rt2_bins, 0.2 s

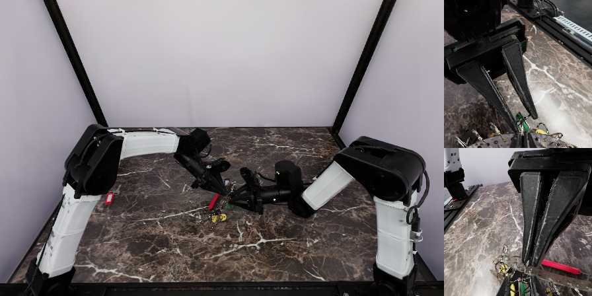R 257 -34 75, 1 98 -20, 99 -4 -15, 19. L 274 -5 89, -48 -73 -49, -85 52 6, 2. Camera -171 2 656, 76 0 -65, -1 -100 0

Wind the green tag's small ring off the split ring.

0 131 128 129 128 125 121 210 127 129 128 128 126 148 255
